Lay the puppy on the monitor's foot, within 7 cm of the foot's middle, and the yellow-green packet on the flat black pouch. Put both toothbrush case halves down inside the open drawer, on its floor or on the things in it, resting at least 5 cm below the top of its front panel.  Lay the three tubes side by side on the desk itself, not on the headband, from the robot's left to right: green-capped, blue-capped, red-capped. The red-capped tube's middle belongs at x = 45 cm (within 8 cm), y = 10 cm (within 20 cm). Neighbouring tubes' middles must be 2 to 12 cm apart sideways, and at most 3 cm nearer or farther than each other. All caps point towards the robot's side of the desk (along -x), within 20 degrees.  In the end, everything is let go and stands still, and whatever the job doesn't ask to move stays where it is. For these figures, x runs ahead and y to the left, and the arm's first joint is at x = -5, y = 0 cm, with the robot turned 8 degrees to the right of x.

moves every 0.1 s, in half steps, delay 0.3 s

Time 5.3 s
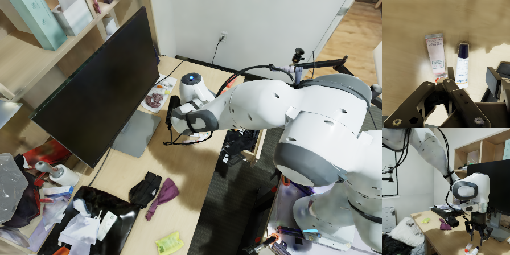C559 R502715375501600501510499600046e561582298

R499494496
R499496496
hold
hold
hold
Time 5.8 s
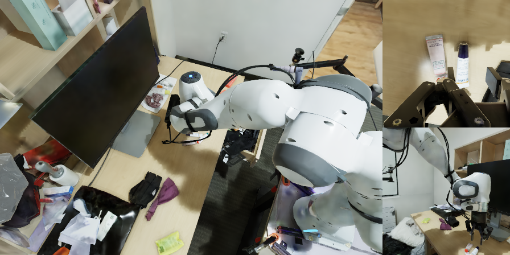C559 R501714375501600500512500599046e561582298

hold
hold
R500522502500496502486
R498542504500494502486
R498564504502492500490
R493578505502492502500
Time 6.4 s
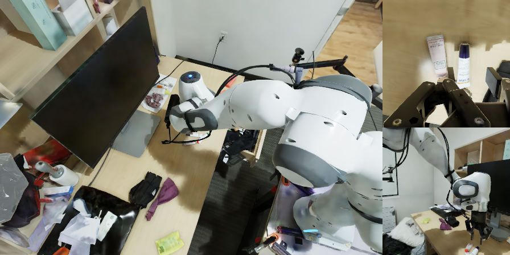C559 R501714374501600500513500599044e561582298

R493572507502492502500
R493560509501494504500
R495542509501494504500
R495528507501494506500
R495518505501494506500
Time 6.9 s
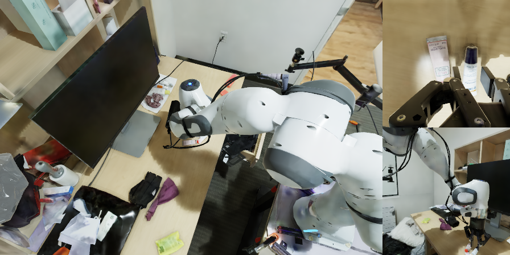C559 R502724373502600499513500599032e557587299

R496514503501494506500
R496512503501494506500
R496512503501494504500
R498510504500494504500
R498508504500494504500
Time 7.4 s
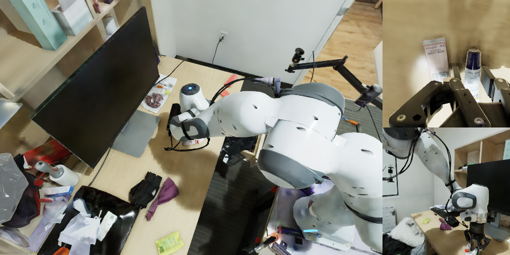C559 R502728373502600500513500599032e556590300

R496506503500494504468
R496506503500494504468
R496504503501496504471
R498504502500496504480
R500504498500498502481
